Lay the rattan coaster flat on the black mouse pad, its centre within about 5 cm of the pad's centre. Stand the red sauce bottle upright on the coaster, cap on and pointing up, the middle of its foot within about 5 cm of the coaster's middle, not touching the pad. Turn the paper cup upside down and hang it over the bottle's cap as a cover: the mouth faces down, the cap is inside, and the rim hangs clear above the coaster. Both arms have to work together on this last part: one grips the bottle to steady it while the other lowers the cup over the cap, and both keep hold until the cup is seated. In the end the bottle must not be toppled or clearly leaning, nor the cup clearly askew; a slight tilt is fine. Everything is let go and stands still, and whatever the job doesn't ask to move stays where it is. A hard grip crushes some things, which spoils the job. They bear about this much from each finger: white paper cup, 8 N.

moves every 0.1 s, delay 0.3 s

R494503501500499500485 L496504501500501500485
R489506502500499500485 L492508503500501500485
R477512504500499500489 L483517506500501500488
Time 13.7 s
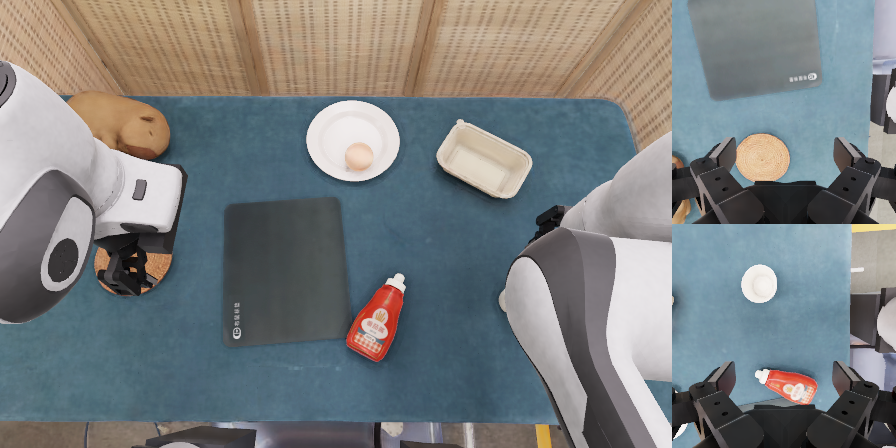C568 R567645288500600498491498400085e557559171 L442644298501600500494500400085e432558181

R470516506 L478523509
R472515506 L480521508
R474515505501500500500 L481520508
R473515505 L481519507501502501500
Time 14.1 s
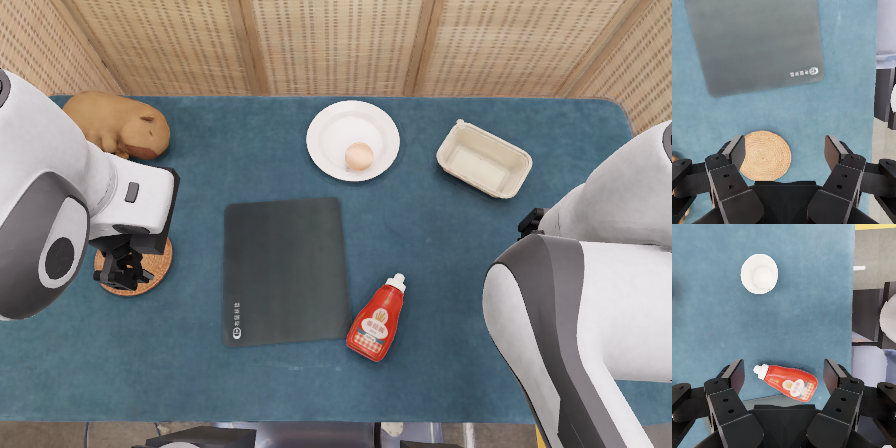C568 R561648288500600498492498400070e557559172 L438649299501600499493500400070e432557183

R467518506500499500500 L476524508
R478511505 L485516506
R481510505 L486514506
R476511505 L483516507
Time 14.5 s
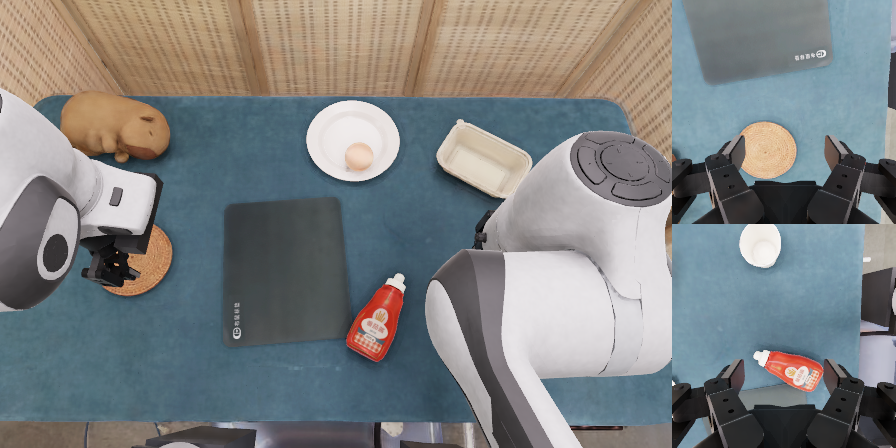C568 R549655290500600498493498400070e558557176 L429657302500600500492500400070e433555189

R466518506501499500500 L476524509500501500500
R478513505 L484517506
R482510504 L487514506
R476512504 L483516507
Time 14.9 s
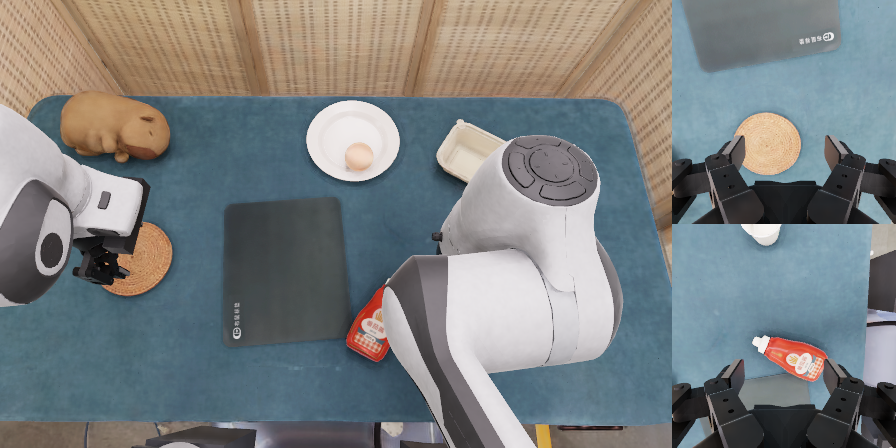C568 R539660292500600498494498400070e557555182 L422664304500600500492500400070e432553195

R465518506500499500500 L475525509500501500500
R478512505 L484517507
R481510506 L486513507
R476511506 L483515507
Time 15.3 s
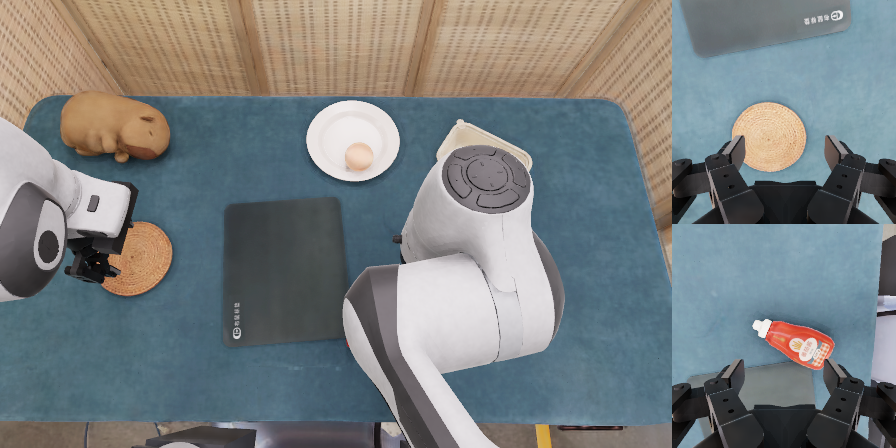C568 R529665293500600499495499400070e556553188 L415672307500600500491500400070e431552203

R465518506500499500500 L475525508500501500500
R478512504 L484517507
R482510505 L487513507
R476512506 L484515507500501500500
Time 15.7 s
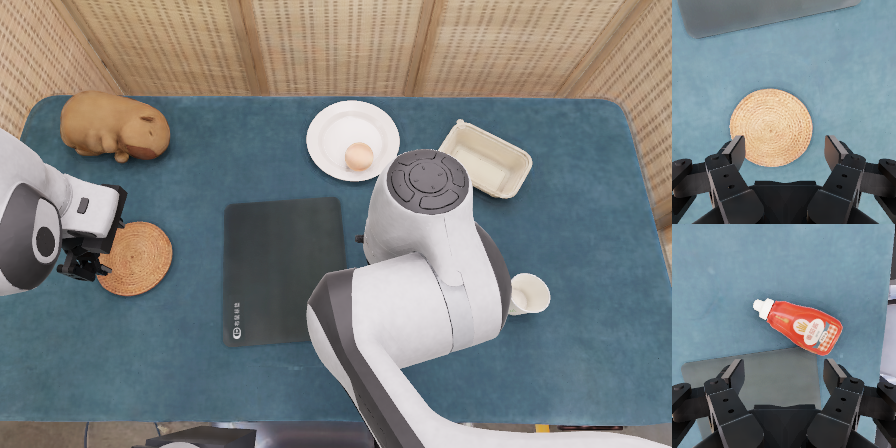C568 R519671295500600499496499400070e554552196 L407679309500600500490500400070e430551213

R466518507500499500500 L476525509
R479512505 L485517507
R482510505 L487513507
R476512505 L483515507500501500500
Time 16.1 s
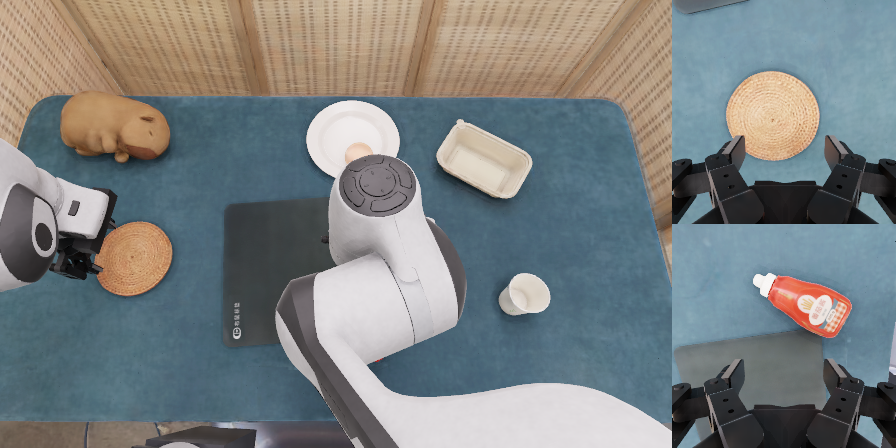C568 R510675297500600499496499400070e552551204 L401685311500600500489500401070e428551222

R465519506500499499500 L475525509
R479512506 L485518507
R482509506 L488514507501501500500
R477511505 L483515507
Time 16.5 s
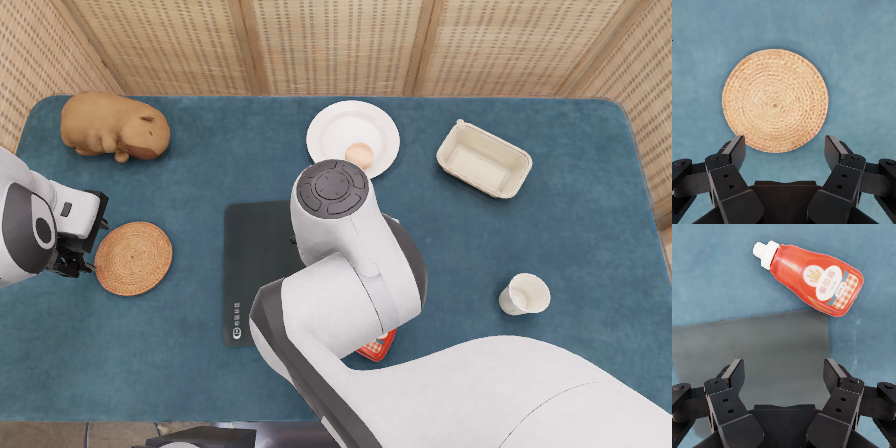C568 R498681298500600499497499400070e549552215 L393694314500600500488500401070e427553233

R467518505500499500500 L476524508500501500500
R478513505 L485518507
R485508506 L491511508
R485507504 L491508505
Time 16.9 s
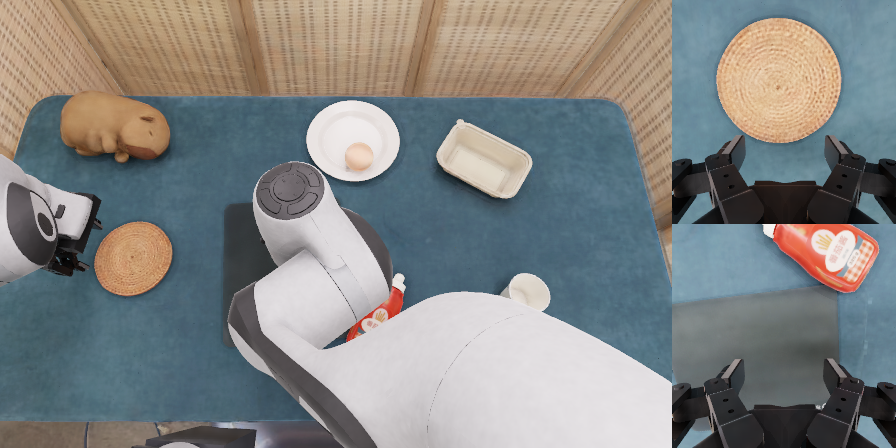C568 R490685300500600500498500400070e547553224 L387699316500600500488500401070e425556242

R482510503 L487513504500501499500
R486509504500499500500 L491512505
R491505504 L494507505
R491505502 L494505503
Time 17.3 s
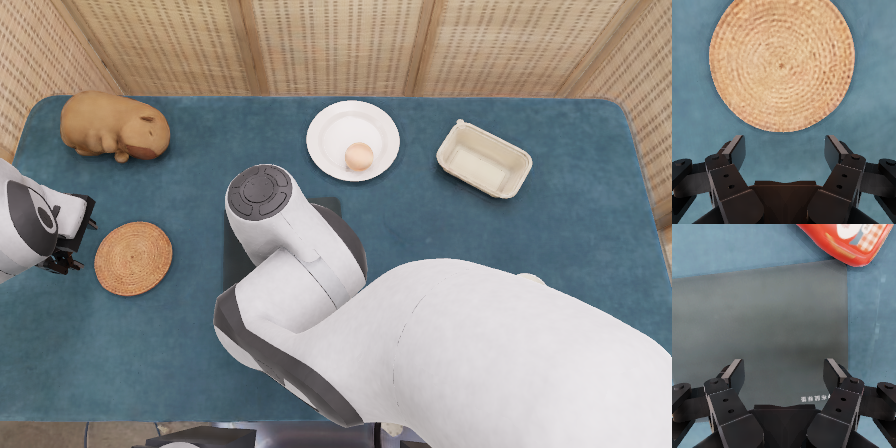C568 R481690302500600499499499400070e544556233 L380706318500600499487499401070e423560251

R494504501 L496504502
R495503503 L498504503
R495503503 L498504503
R493504502 L496505502500501500500
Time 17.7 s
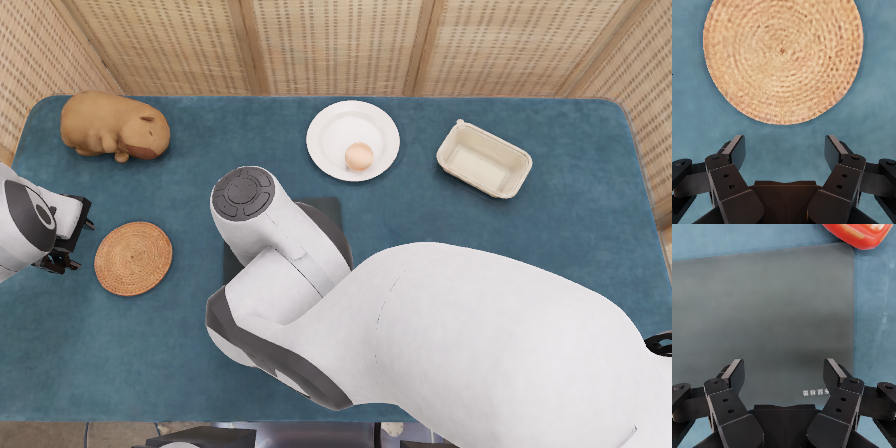C568 R477692302500600499500499400070e543558237 L377709319500600499486500401070e421562255

R493505501500499500500 L496505502
R496503502 L498504502
R498502502 L499502502
R500501502
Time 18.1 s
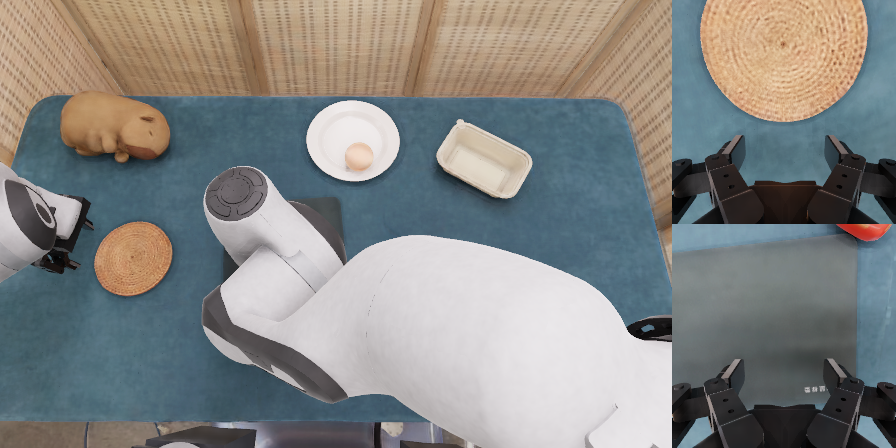C568 R474693303500600499500499400070e542559239 L376710320500600499485499401070e421563256

hold
hold
hold
hold
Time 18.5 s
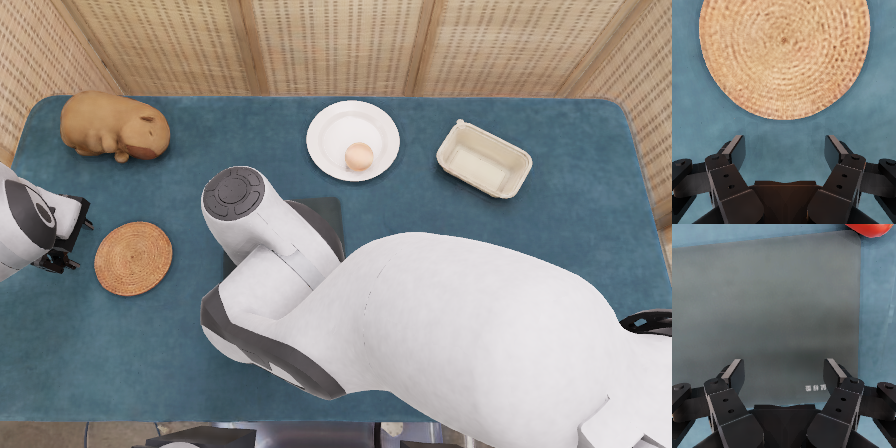C568 R474694303500600500500500400070e542560240 L376711320500600499485499401070e420564257

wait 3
R492503501 L503510499
R484506502 L507519499
R475509504 L507520499
R473509505 L506512500
R471508506 L510502496
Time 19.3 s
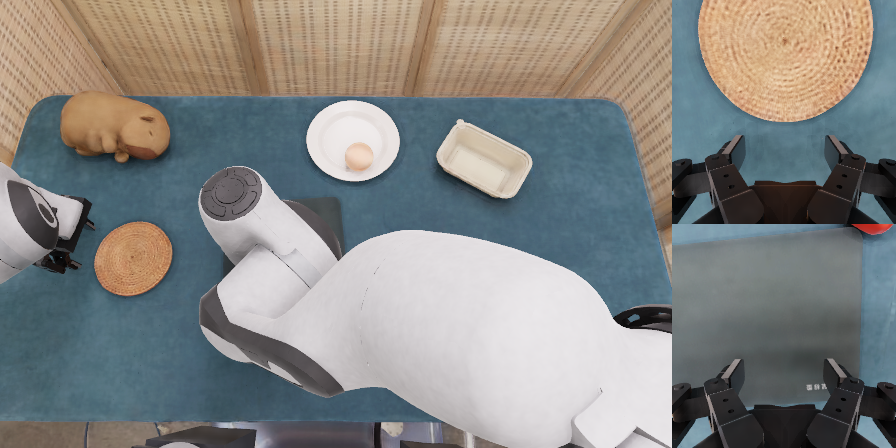C568 R472695303500600500501500400070e541561241 L376713320500600499485499401070e420565258

R470509506 L517500492
R471510506 L525499489
R471512506 L527498488
R471513506 L527499487
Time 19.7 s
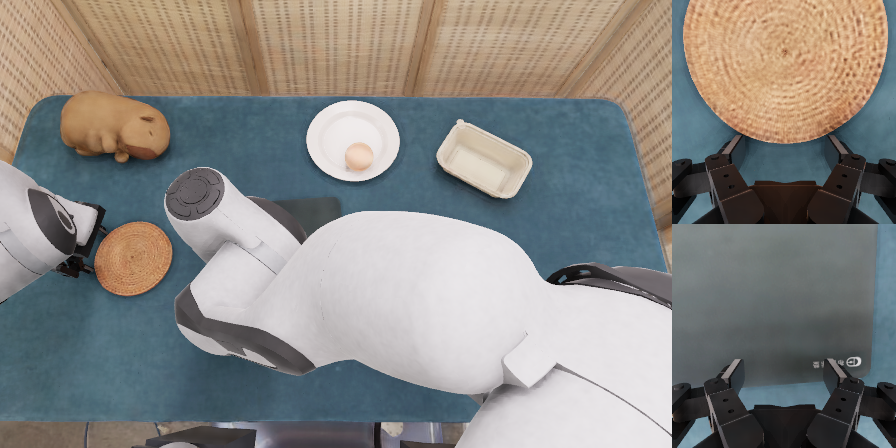C568 R460699305500600500501500400070e535566248 L380718319500600499485499401070e420567261

R470515506 L526499487
R475521506 L523499489
R479527505 L520498491
R489518503 L510499495
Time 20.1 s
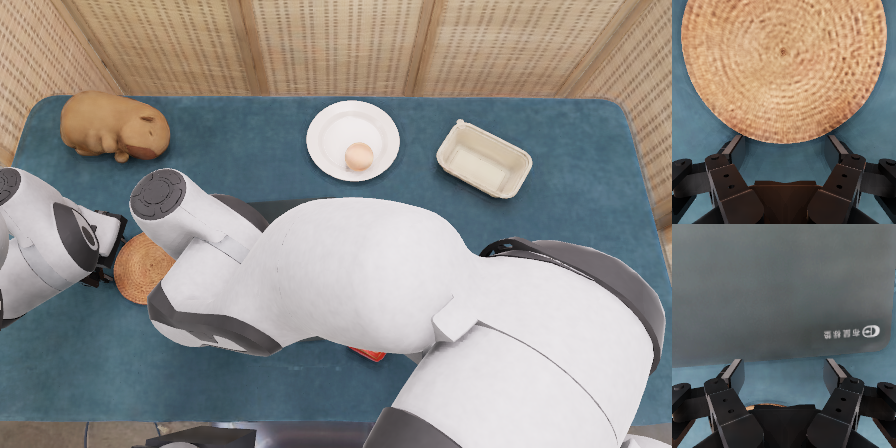C568 R448704307500600500501500400070e528573254 L391718315500600499485499401070e424564258

R492513502 L502499495501496501500
R495511502 L496499493501491501500
R495515501 L497499490500489500500
R495514500 L500499491500490500500
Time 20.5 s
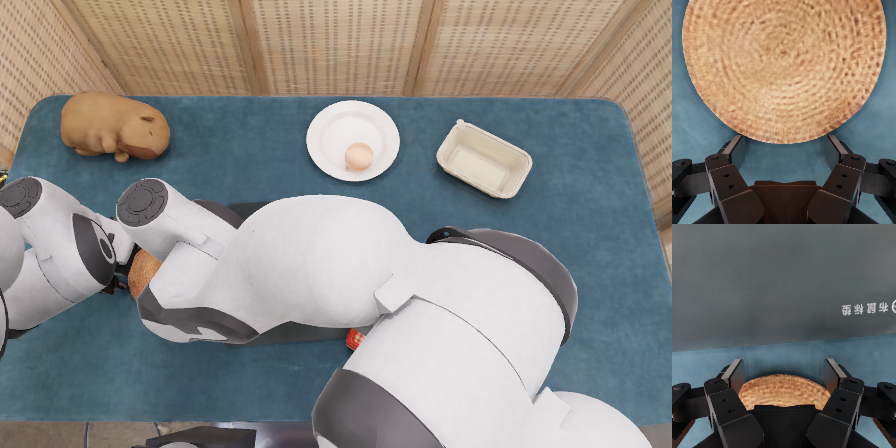C568 R441713308500600499501499400070e522582259 L397718312500600500486500401070e426563256

R498505501 L504499495500494500500
R499502501 L508501497
R500504500 L509500500
R500505500 L508500500
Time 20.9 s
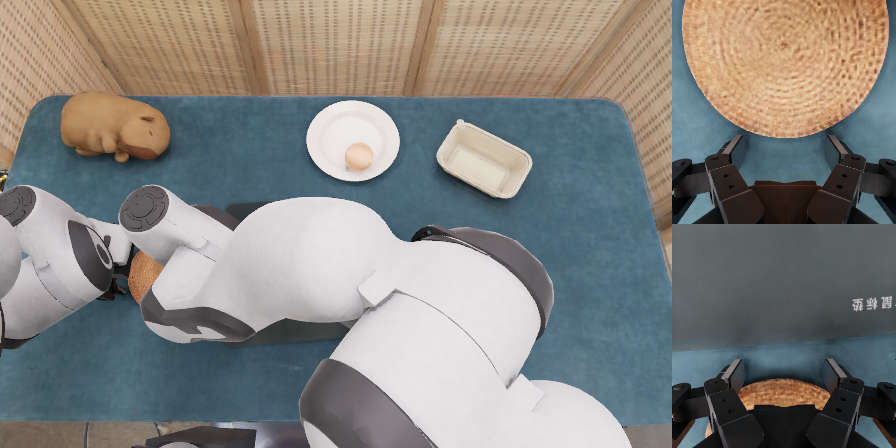C568 R439719308500600500501500400070e520585261 L396718309500600500500500400070e426562255

R499502501 L506500499
L506500499
R498499501 L505499499
R497496501 L505498499
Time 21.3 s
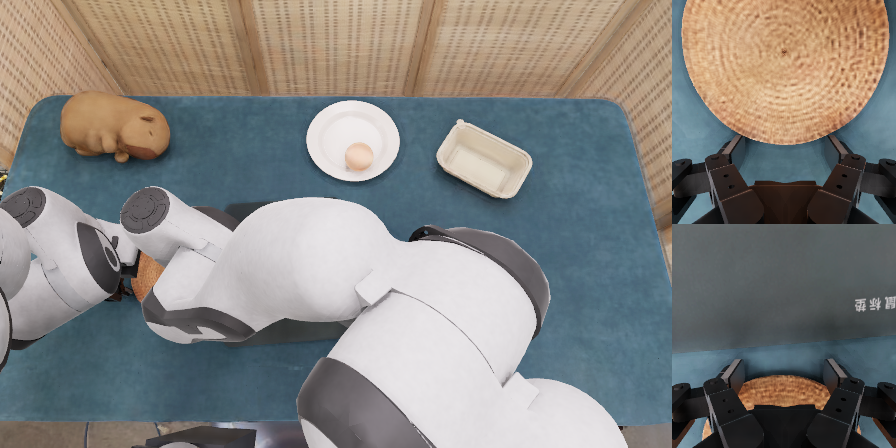C568 R439720308500600500501500400070e519586261 L399719309500600500501500400070e427562255

R497492500 L505494499
R497487499 L504490499
R497483498 L504485498
R497482498 L504484498
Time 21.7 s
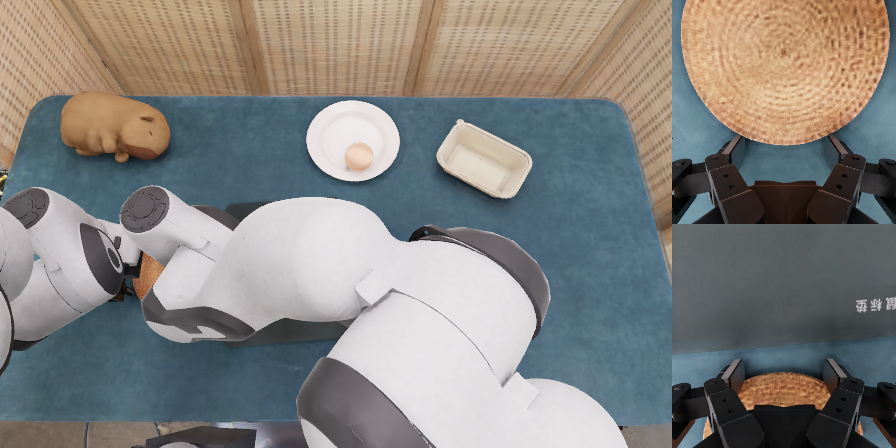C568 R439720309501600500500500400070e519586261 L400719309500600500501500400070e427562255

R497489498 L504490498
R497495498 L504497498
R497499498 L504501498
R497498499 L503500499
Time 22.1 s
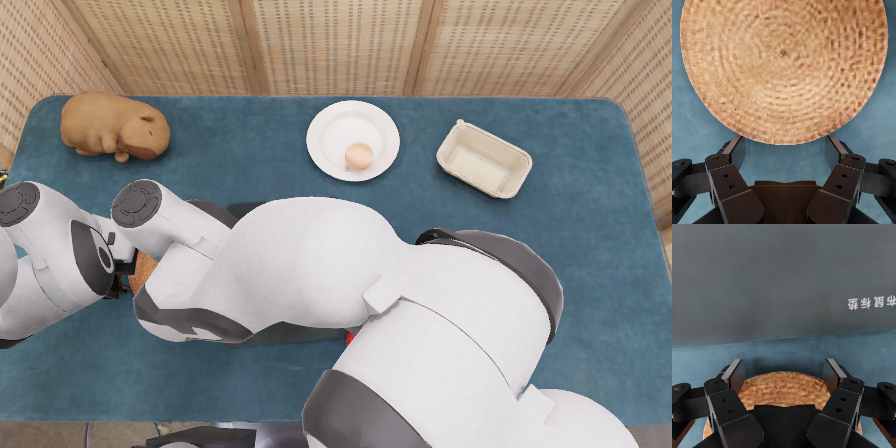C568 R439714309501600500500500400070e520583259 L399713309499600501501501400070e428559250

R496498499 L503500499
R495498499 L502500499
R496498499 L502500499
R496498499 L502500499
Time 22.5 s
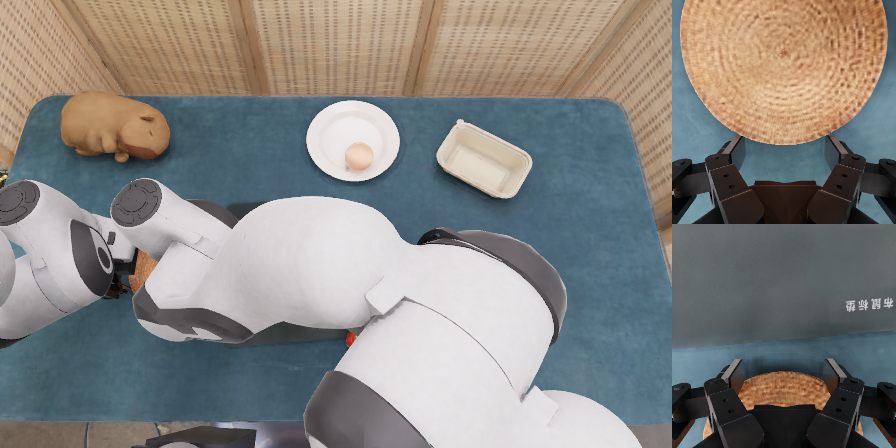C568 R440714309501600500500500400070e521582259 L400713309499600500501500400070e429559249

R496498499 L502500499
R496498499 L502500499
R496498499 L502500499
R496498499 L502500499
R496498499 L502500499
R496498499 L502500499
R502498499 L509500499
R509498500 L516500499
R522498500 L529499500
R530497500 L537499500
R521497499 L528499499
R520497500 L527500500
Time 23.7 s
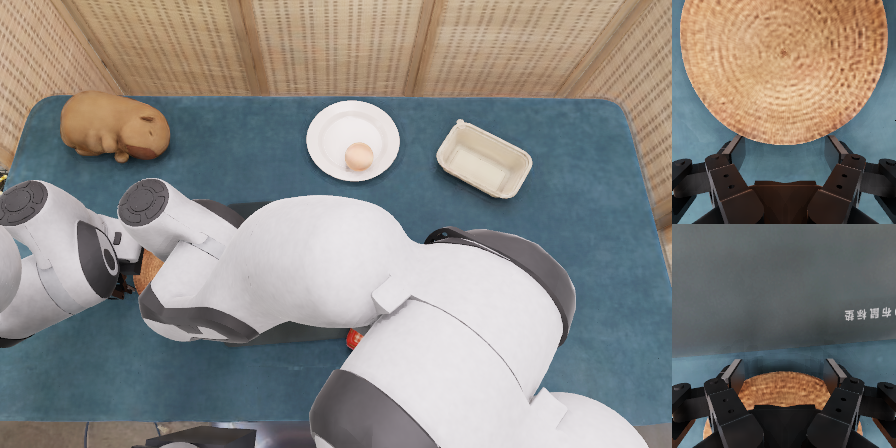C568 R442714309501600500500500400070e522582259 L402713309499600500501500400070e429559249

R522498500 L529500499
R523498500 L530499500
R524498500 L531499500
R523497499 L530499499
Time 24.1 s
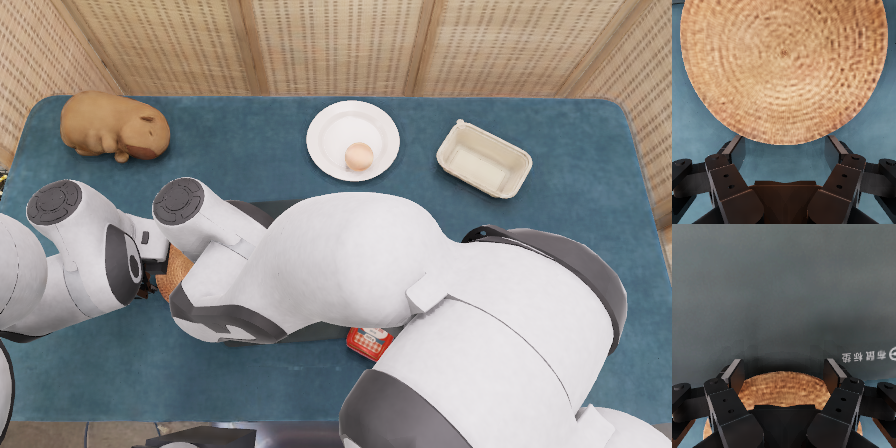C568 R455714309501600499500499400070e528577258 L415713309499600500501500400070e433558248

R522497499 L529500500
R523497501 L530499501
R523498500 L530500500
R521498500 L529500500
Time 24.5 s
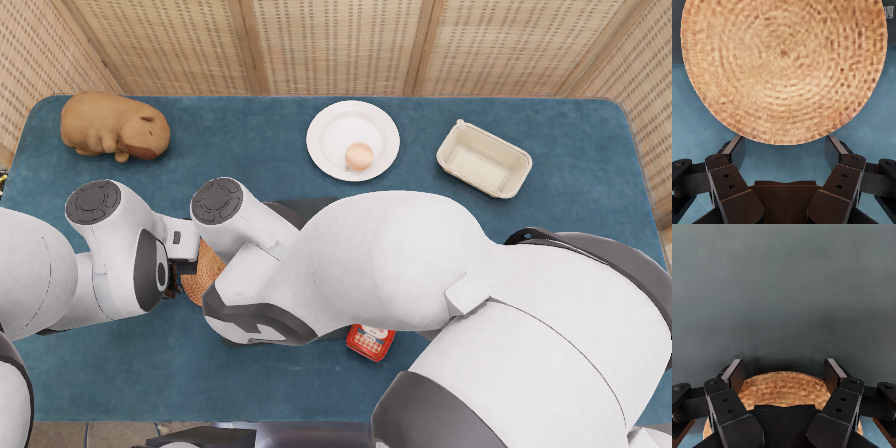C568 R467714309501600499500499400070e533573256 L427713309500600500501500400070e436557247

R523498500 L531499501
R523498500 L530500501
R522498500 L529500500
R523500501 L530502501
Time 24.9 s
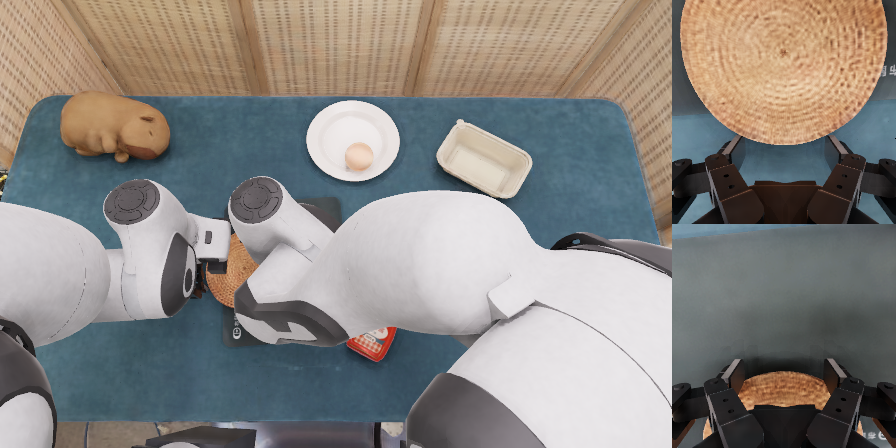C568 R477714310501600499500499400070e537570255 L438713309500600500501500400070e440557247

R522502501 L530504501
R520501500 L528504501
R514503501 L522506502
R506505501 L513508501
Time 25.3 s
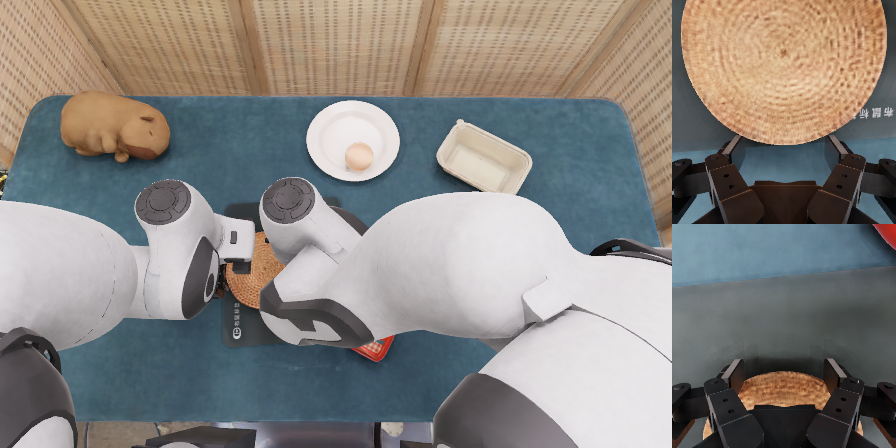C568 R489714310501600499500499400070e542567253 L449713309500600500501500400070e443558247

R504507501 L511508501
R500506501 L508506501
R495502501 L502503501
R495500501 L502502502
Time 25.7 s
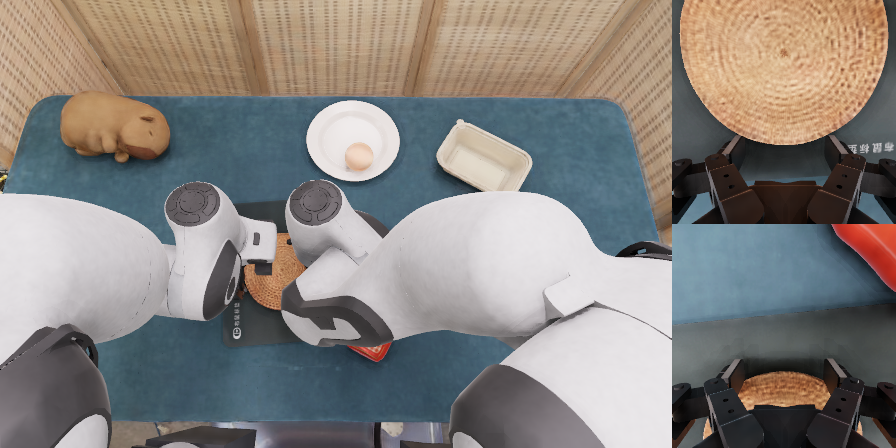C568 R496717310501600499500499400070e544567254 L457716310499600500501500400070e446559249

R498500501 L498500502
R500499501 L492499501
R503493501 L490492501
R508488499 L491487501
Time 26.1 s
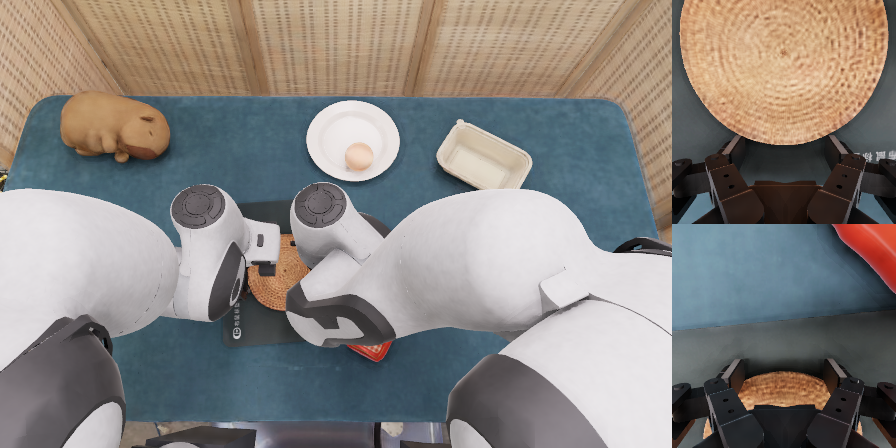C568 R497718310500600499500499400070e544567254 L457718310499600500501500400070e447560251

R511476498 L495476501
R511469497 L495471501
R507479497 L497480500
R503493497 L496494500
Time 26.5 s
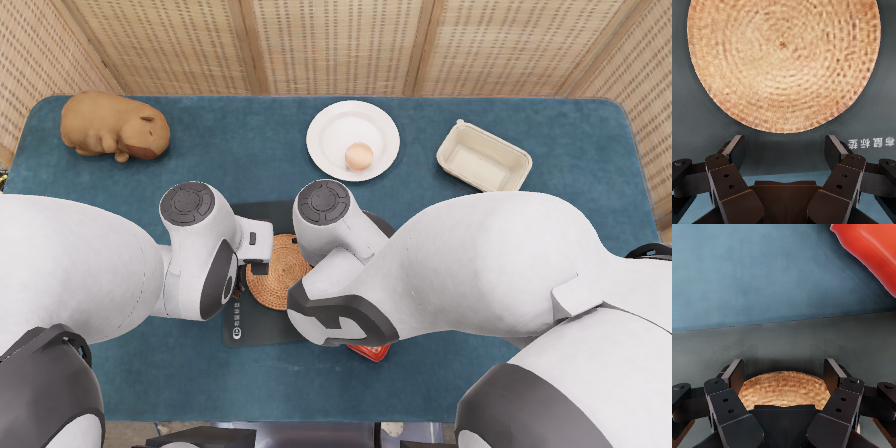C568 R498715311500600500500500400070e545566252 L454714310500600500501500400070e445559248

R500504497 L498504500
R501502500 L499502502
R502499500 L499499502
R502500499 L498499502
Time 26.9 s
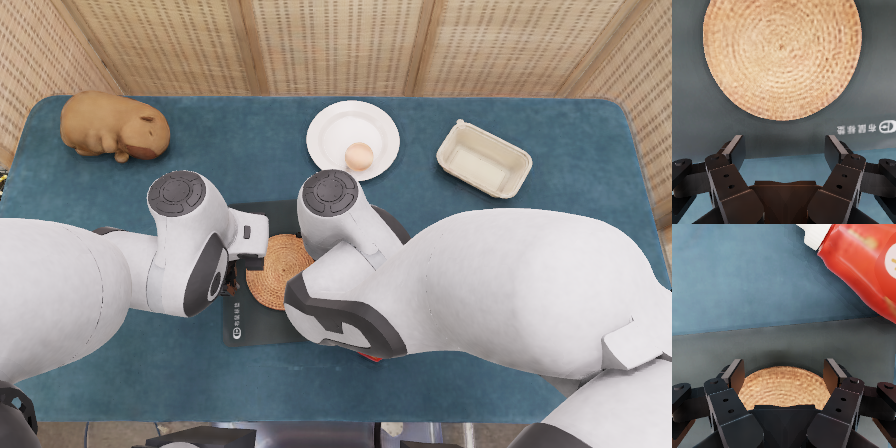C568 R500708310500600500501500400070e547562246 L454708309500600500501500400070e442555241

L498499501
hold
hold
hold
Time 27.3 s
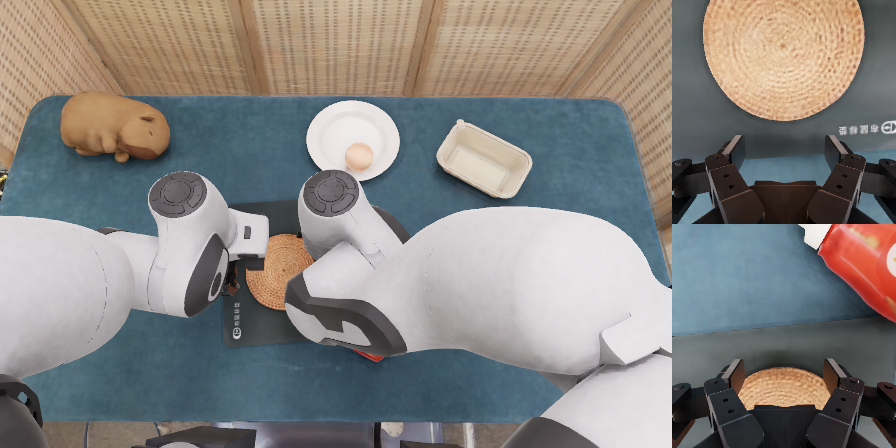C568 R500708310500600500500500400070e547562247 L454708310500600500501500400070e442556241

hold
R508499500500501499515 L500500500500500500515
R516498500499502499515 L500500500500499500515
R528496500496506498511 L503500500499496501512
R533496499494510497500 L505500499499494501500
R534495499493510497500 L507500500499494501500
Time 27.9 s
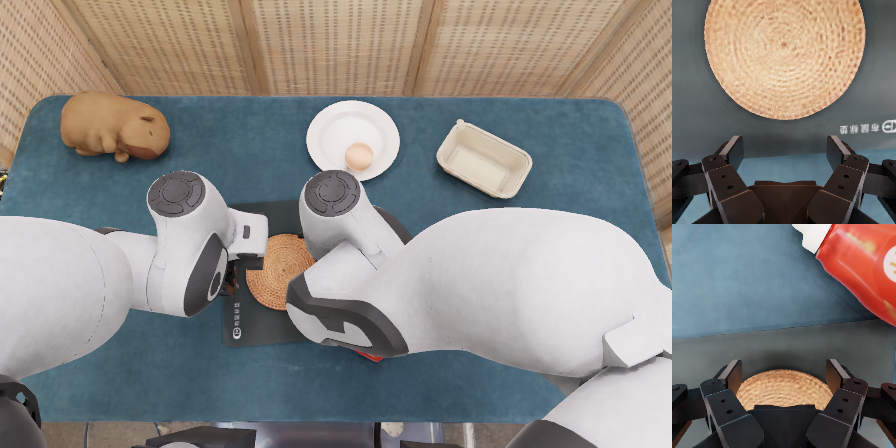C568 R502708310501600499500499400078e548561246 L453708310500600500501500400077e442556241

R532495500494510497500 L508500499500494501500
R533496500493510497500 L509500499499494502500
R535496500493509497500 L512499499499495502500
R523497500496506498500 L508499500499497501500
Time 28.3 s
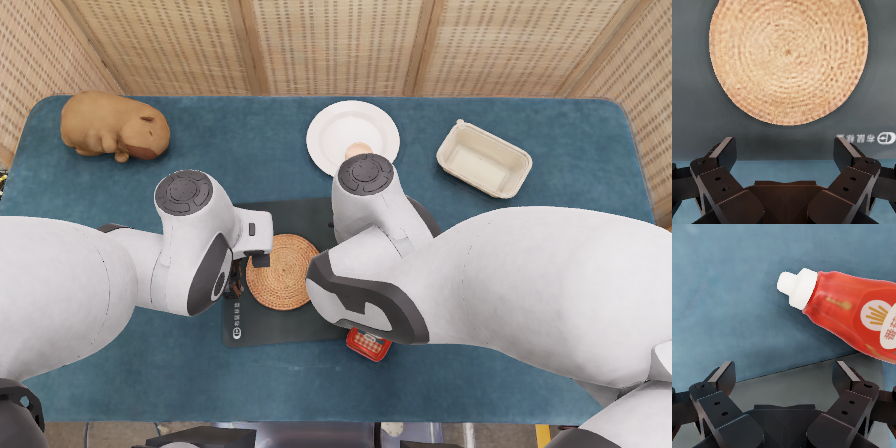C568 R515706309504599491486491401085e551560244 L455708309499600499509499400085e443556241

R523496501496506498500 L509500499500496501500
R527496499495508497500 L512500497500494501500
R538495501493510497500 L517499497499494501500
R526497502496507498500 L512499498499496501500
